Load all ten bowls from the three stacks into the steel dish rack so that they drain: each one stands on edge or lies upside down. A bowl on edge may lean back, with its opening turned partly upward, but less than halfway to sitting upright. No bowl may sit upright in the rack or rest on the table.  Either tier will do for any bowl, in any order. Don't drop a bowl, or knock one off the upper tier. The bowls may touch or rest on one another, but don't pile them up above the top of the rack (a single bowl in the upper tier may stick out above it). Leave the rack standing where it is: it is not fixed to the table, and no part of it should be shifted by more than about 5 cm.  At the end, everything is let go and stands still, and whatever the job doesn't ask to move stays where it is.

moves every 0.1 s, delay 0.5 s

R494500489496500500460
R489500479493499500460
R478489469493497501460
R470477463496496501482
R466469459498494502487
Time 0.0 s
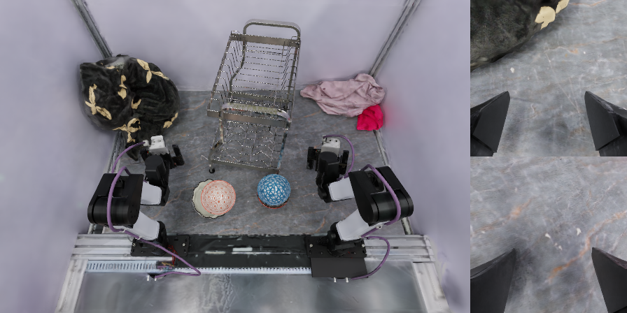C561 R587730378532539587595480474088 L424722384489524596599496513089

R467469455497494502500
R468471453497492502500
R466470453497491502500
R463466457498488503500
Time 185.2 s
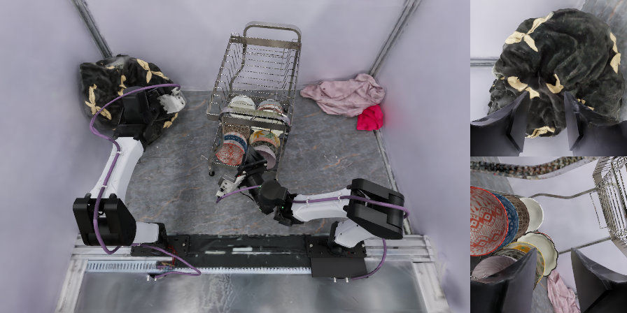C561 R502682358452495588534407514040 L422669405506540592538584461040

hold
hold
hold
hold
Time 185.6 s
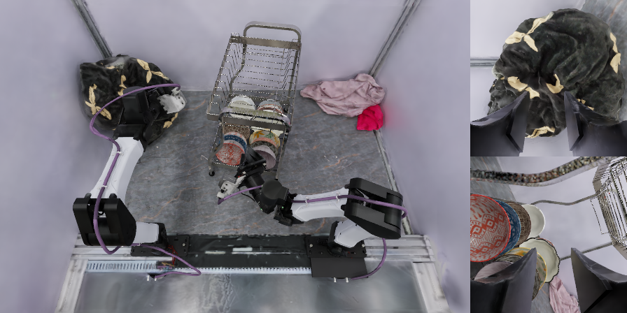C561 R501682358448493585536408514040 L422669405506540592538584461040

hold
hold
hold
hold
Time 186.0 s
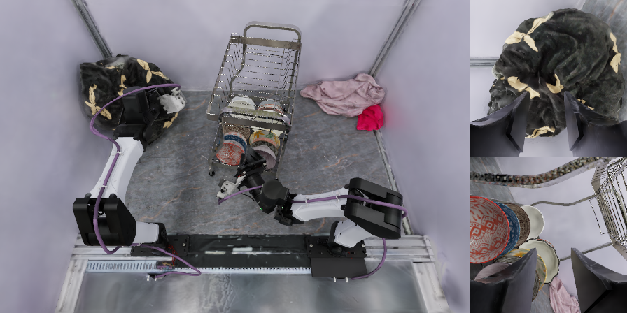C561 R501682358448492585536408514040 L422669405506540592538584461040

hold
hold
hold
hold
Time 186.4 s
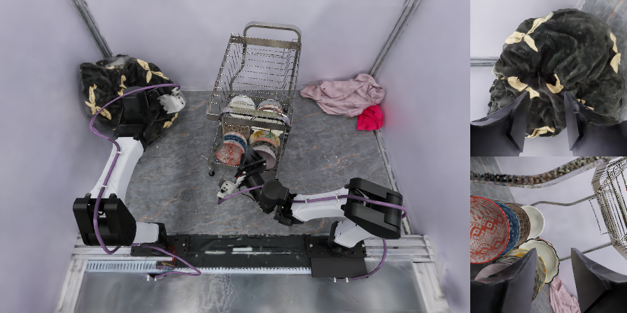C561 R501682358448492585536408514040 L422669405506540592538584461040

hold
hold
hold
hold
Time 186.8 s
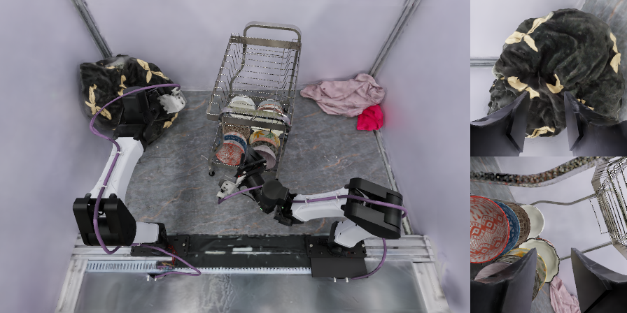C561 R501682358449492586537408514040 L422669405506540592538584461040

done
